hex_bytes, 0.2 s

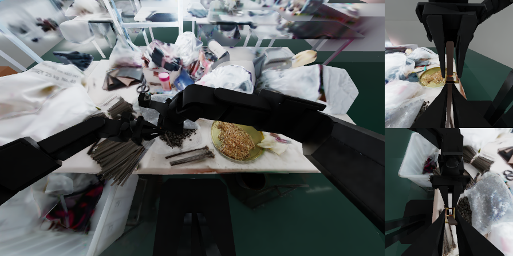R -110 323 189, -68 73 0, 0 -1 100, 18. L -111 363 191, 100 0 -1, -1 0 -100, 8. Base. Camera 639, 1 87 49, 100 -1 0

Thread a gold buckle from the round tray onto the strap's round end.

7EE80B8037FF7EE806DD9800800800800800800FFF800800800
